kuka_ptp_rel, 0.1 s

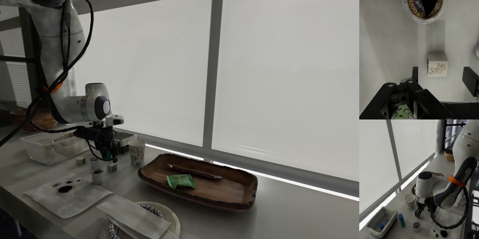R joints 17 23 3 -131 -16 162 32, 525 204 62, 14 0 -99, -4 100 -1, 63. Camera 0 -457 445, 84 48 -23, 50 -86 4

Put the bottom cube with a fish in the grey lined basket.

GRIP(63.3)
